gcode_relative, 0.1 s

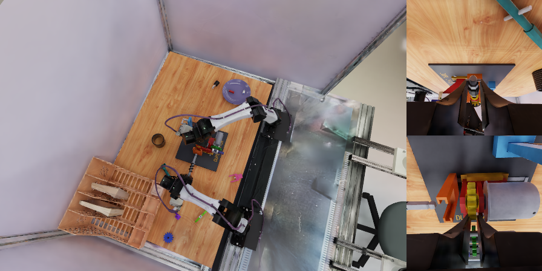R 335 -23 103, 20 0 -98, 2 -100 0, 12. L 346 172 86, -1 -25 -97, 100 1 -1, 16. Camera 214 303 1349, 10 -28 -95, -94 -34 0

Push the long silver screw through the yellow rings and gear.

T1 G91 G1 X0.0 Y0.0 Z0.0 A0.0 B0.0 C0.0 S0.0
T2 G91 G1 X0.3 Y-6.4 Z-0.4 A0.0 B0.0 C0.0 S0.0
